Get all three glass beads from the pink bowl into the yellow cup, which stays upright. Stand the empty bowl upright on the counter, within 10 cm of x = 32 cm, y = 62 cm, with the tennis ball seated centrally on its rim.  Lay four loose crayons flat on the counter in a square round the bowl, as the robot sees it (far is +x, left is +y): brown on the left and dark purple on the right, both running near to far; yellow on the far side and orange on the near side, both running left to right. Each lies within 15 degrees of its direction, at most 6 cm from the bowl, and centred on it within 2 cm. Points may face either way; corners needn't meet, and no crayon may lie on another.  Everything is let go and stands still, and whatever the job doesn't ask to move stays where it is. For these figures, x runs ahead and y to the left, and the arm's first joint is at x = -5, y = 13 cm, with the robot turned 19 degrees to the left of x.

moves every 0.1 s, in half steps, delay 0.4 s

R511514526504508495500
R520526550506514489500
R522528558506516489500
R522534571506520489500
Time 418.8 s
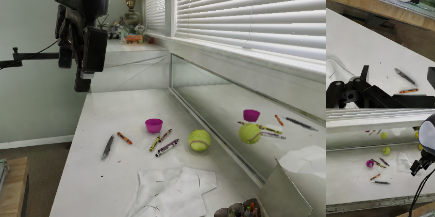C522 R461525339469595508442475578088e366438314

R525538581507522488500
R530542590509526484500
R531544593509528484500
R531544593509528484500
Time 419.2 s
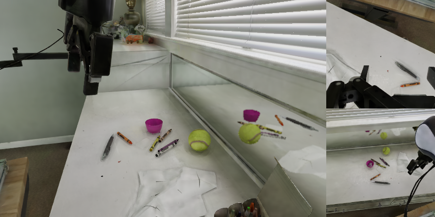C522 R464529345474596511445476580088e366438314

R530544590508528483500
R532544591508528483500
R532544591508528483500
R532544591508528483500
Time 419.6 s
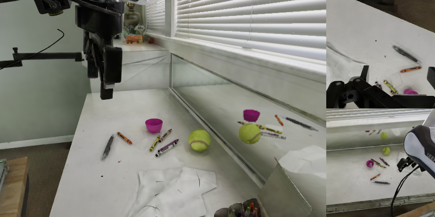C522 R469535357484597517452477585088e368437316

R532544591505528484500
R530544590505530484500
R532544591505530484500
R532546591505528484500
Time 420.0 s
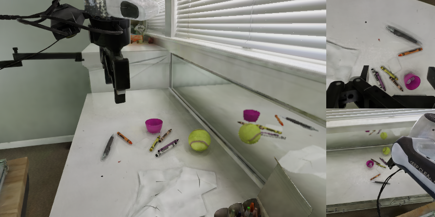C522 R474541370496598521461479590088e371436318

R533546589505528484500
R532544584504526485500
R524534565503522490500
R521528555504518491500
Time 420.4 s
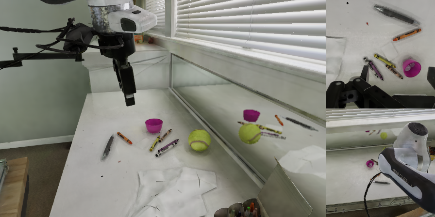C522 R479548382508597523471481594088e376435322

R521522545502516491500
R522518541502516491500
R520516537500514493500
R520514530500512493500
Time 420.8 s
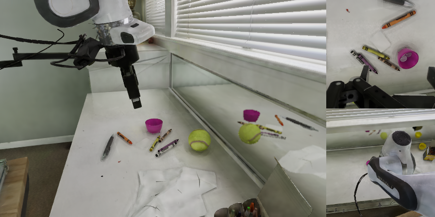C522 R482554393517596522479481596088e382435328

R519510524499510494500
R520508520499508494500
R520506520499508494500
R520506520499508494500
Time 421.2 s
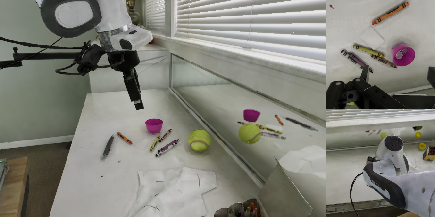C522 R484557398522595522484481597088e386435331

R517506520499508494500
R515504516500506497500
R514500511
R512498507
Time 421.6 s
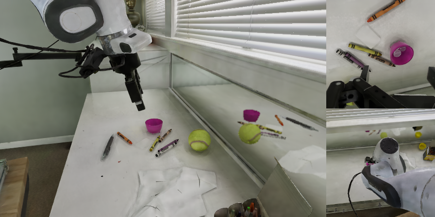C522 R485558401525594521487481597088e388435333

R512496504
R510496503
R509496504
R508498503
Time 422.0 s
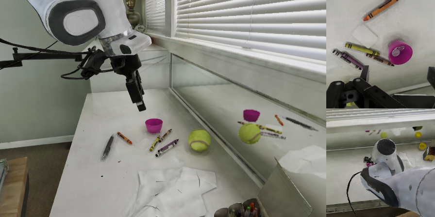C522 R486559402526594521488482598088e389435334

R505500504
hold
hold
hold
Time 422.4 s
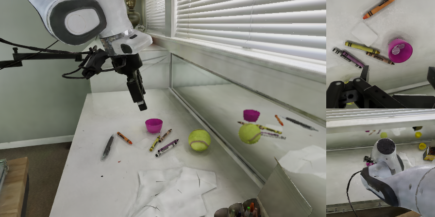C522 R487558403527594521489482598088e390435335

hold
hold
R509520502500500500460
R516544505500500500460
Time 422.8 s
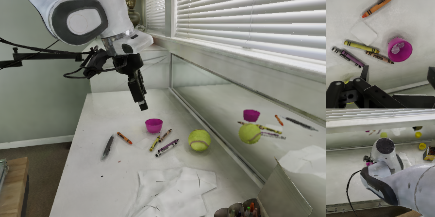C522 R487559403527594520489482598088e391435335

R524570508500500500460
R526584512500500500460
R526582515499500502460
R520560513499500502467
R519546514502500501476
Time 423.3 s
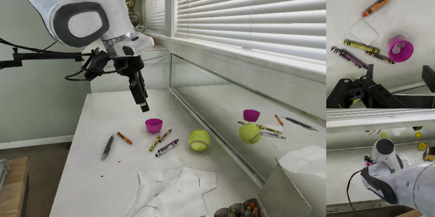C522 R488562403527594520489482598065e394436337

R516536512502500501487
R516532509
R512530507
R512526504
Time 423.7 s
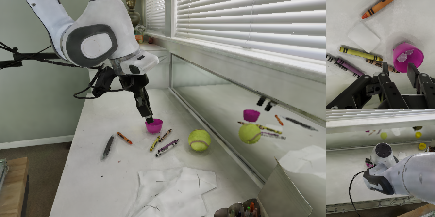C522 R491573405527594520489482598025e404438341

R512522501
R512520501
R512518501
R510518503
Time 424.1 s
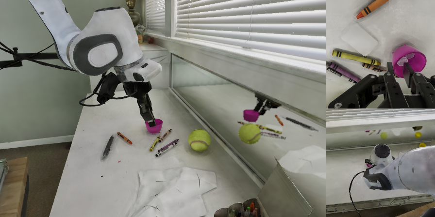C522 R492577406526594521489482598022e409440343

R506514502
R503508502
R502504501
hold
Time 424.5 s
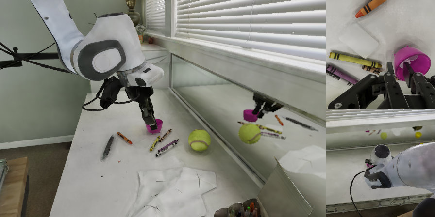C522 R494580406526594521489482598022e412442344

hold
hold
hold
hold
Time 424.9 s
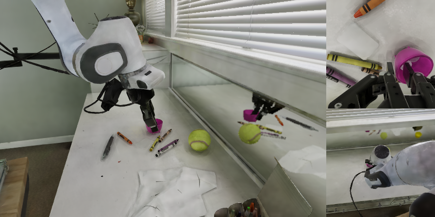C522 R494581407526594521489481598022e414442345

hold
hold
hold
R500500500500500500478
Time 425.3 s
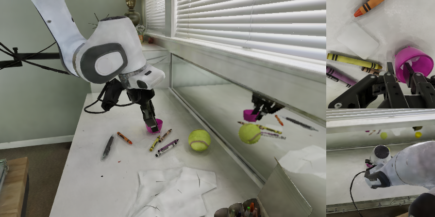C522 R494581407526594520489482598022e414442345

R500500500500500500478
R500500500500500500480
R500500500500500500491
R500500500500500500495
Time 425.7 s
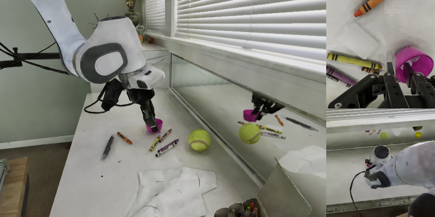C522 R494581407527594520489482598020e414442345

hold
hold
hold
hold
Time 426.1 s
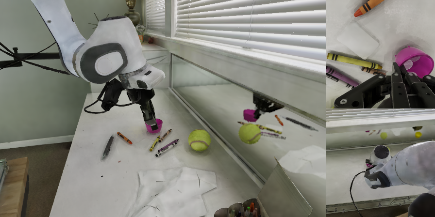C522 R494581407527594520489482598004e413442345

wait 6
R500474500
R500450500
R498416499
R494390495
R490406493
R486434489
R484468488
R484492488
R484502488496496505496
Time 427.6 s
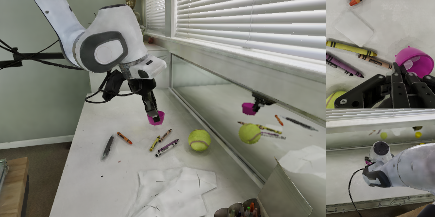C522 R496570408528594521490481598004e408440343

R484502488
R487500490
R490496493
R494494495
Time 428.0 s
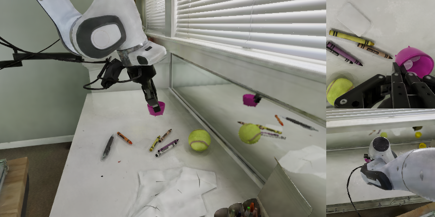C522 R496566408528594521490481598004e403438341

R497494498
R498496499
hold
hold
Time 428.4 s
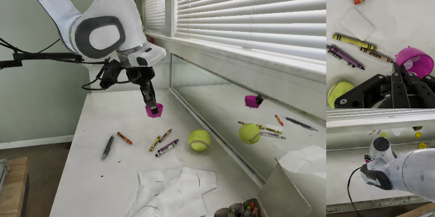C522 R494567407526594520489482598004e403438340

hold
hold
R516500475489492502496
R533500449476484505496
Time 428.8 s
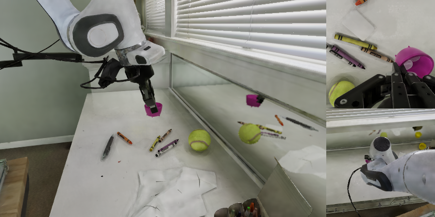C522 R494566406527594520489482598004e402438340

R549496427465476504496
R565490416458472503496
R555492439469478502496
R557494440468478499496
R558500438464474498496
R564504428458470496496
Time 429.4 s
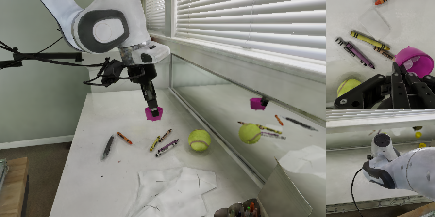C522 R497566397522597509480495598004e402438339

R573504422456466495496
R576506422455466494496
R577506420456466492496
R576506422456464489496
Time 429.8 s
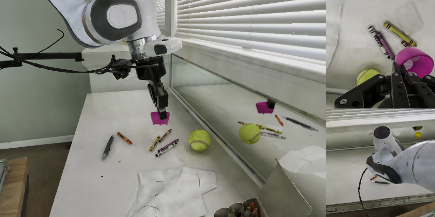C522 R502564387522597495469511594004e404438338

R574504423457464488496
R573504425458464486496
R572502426459464485496
R571502428462462481496
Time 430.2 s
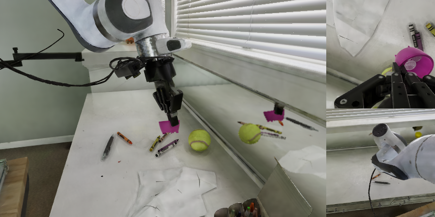C522 R510563374527594479454532583004e406439338

R571502428463462480496
R570504432465462477496
R565508436469462475496
R562514439480470480496
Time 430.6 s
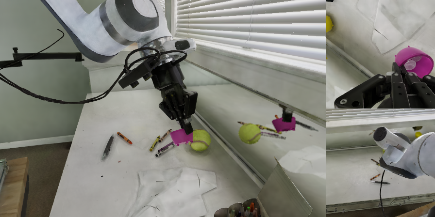C522 R518562362538586466444551565004e409439337

R556516437490480487496
R555516439496486492496
R561514438501490496496
R565514439502492497496
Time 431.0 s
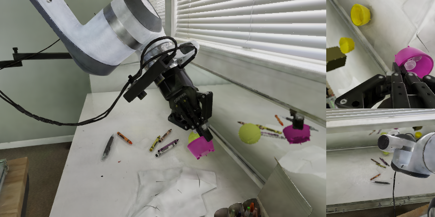C522 R528560349554573458441569543004e411440336

R569514437504492498496
R557518457503492500496
R558518456503492500496
R560518452503490500496
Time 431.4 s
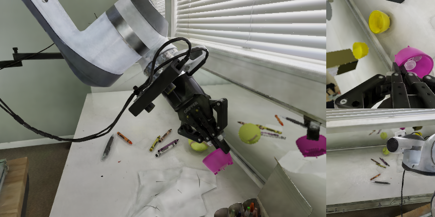C522 R534559336557570457442571539004e413441334

R565516446500490500496
R558518456500490500496
R554520461500490500496
R549520471502490501496
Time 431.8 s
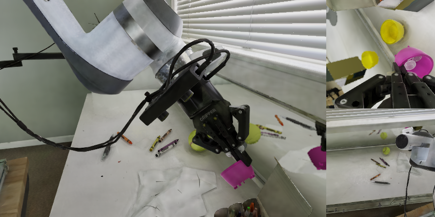C522 R540559327557570457442571540004e417442332

R545520476502490501496
R541520478502490501496
R536520485502492501496
R533520489502492501496
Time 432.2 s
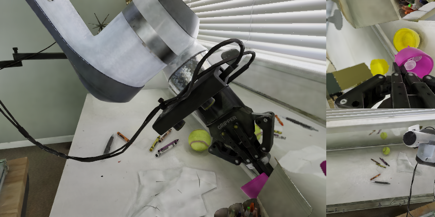C522 R546558318557570457442571540004e420443330

R529520494502492501496
R528520496502492501496
R526520495502492501496
R526520495503492500496
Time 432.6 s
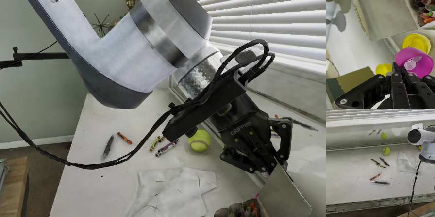C522 R549558313557570457442572539004e422445329

R523522499504492501496
R519522504502492501496
R517522508502492501496
R516520512502492501496
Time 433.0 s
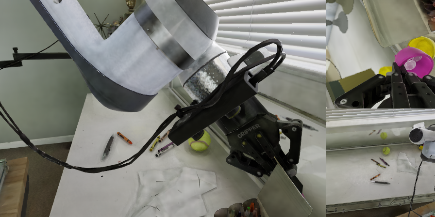C522 R551558311558570457442572539004e424445329

R514520511502492501496
R514520511502492501496
R513518510502494501496
R511514506
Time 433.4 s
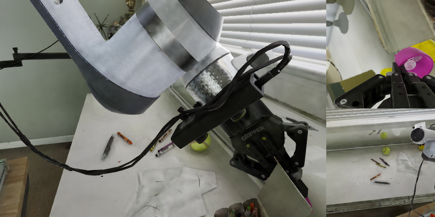C522 R551558310558570457442572539004e425446329

R508506503
R503500502
R500496503
R499494502
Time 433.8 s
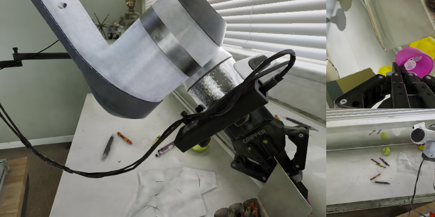C522 R553561311558571460441571539004e426447329

R497496500
R496496499
R496498499
R496498499
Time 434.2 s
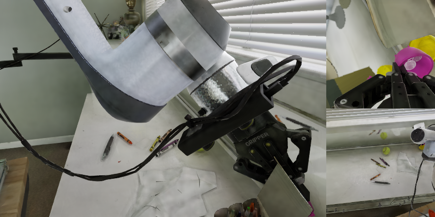C522 R554561311559571460440571538004e427447329

R496498499
R496498499
R496498499
R496502495492500494496
R498504489484500488496
R500508480476502482496
R502512477471504479496
R505516476469504477496
R506516475469502477496
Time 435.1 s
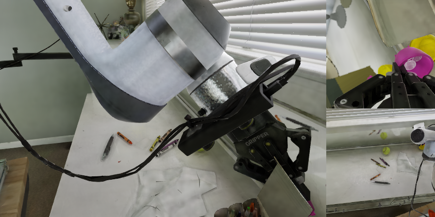C522 R554561311561568459442573535004e427448330

R507516478469502477496
R504512481471502479496
R501510486473502480496
R499508492473502480496
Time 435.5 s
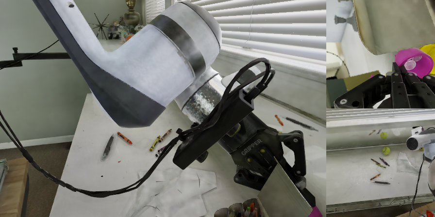C522 R554561307567554450450583524004e428448332

R496508495474502481496
R495510496474502481496
R493510500474502481496
R492510504473502480496
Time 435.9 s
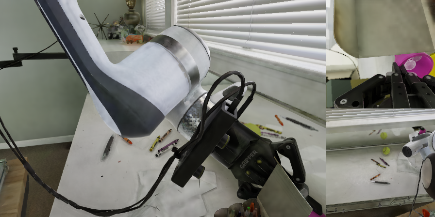C522 R555562305572540443460591512004e431450335

R490510507472500481496
R490510510473500483496
R489510512473500483496
R487510510474500481496
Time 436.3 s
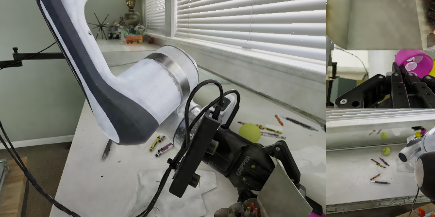C522 R554561305575525439469595501004e433452339

R488510509478500483496
R490512507482500487496
R494510505494500498496
R496506502504502505496
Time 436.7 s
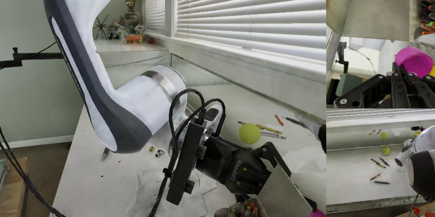C522 R553561306577510436477597488004e436456343

R501498498518502516496
R503496500529502524496
R503488492537502530496
R501482486539504534496
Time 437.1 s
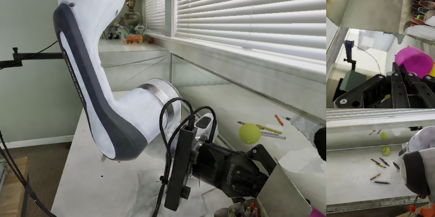C522 R553562308577504436481597483004e437457345

R499482484539504534496
R497486488539504534496
R496490495539502534496
R494490501538502536496
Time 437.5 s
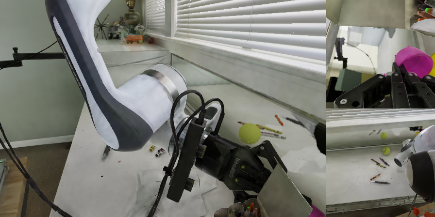C522 R554562308577522440471596499004e434453341

R494478505535500533496
R494468508533500529496
R494454505527498525496
R492446501523498519496
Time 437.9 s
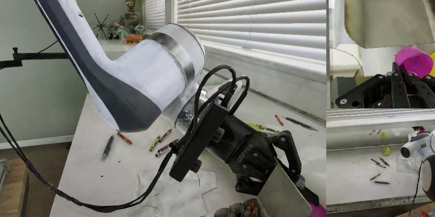C522 R554559307570546446457588519004e428448334

R488440499520498517496
R487440498520498517496
R484460498512498514496
R483480500507496510496
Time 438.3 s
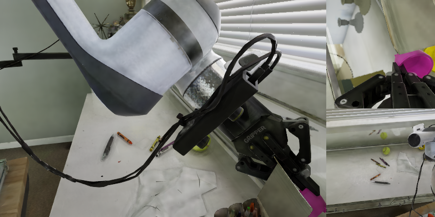C522 R554553308563562454447578532004e423445330

R483500502504496508496
R485510504502498507496
R488512503502498507496
R490508503502498507496
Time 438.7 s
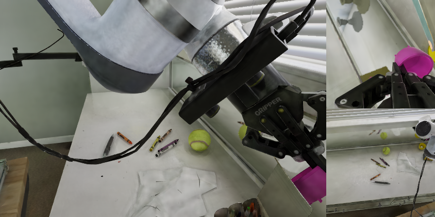C522 R554544307561568459443573537004e419443328

R493504502
R494500501
R497498500
hold
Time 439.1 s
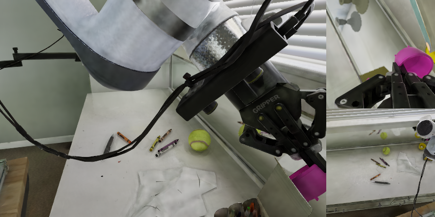C522 R553545307559570460441572538004e418442328

hold
hold
hold
hold
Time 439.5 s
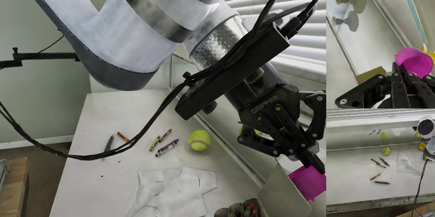C522 R552546307559571460440571538004e418442327

R487506525503502502496
R472512551508502506496
R466512559510502507496
R458512571510502510496
R451510573509502512496
R446510577509502512496
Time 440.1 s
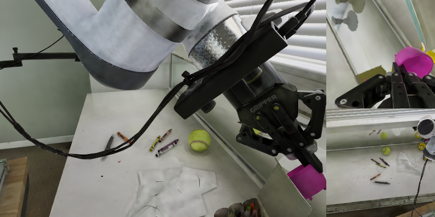C522 R551546310558572462440569539004e417442328

R456508557506504509496
R453508557506504509496
R452510559506504512496
R449512569508504513496
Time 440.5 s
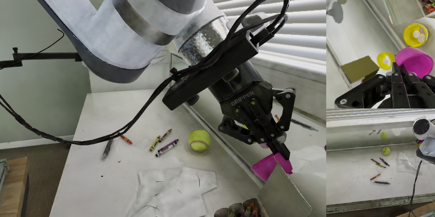C522 R546549322555577468436563544004e414441329

R457508555506502512496
R456508559507502510496
R453508560507502510496
R449510569509504512496
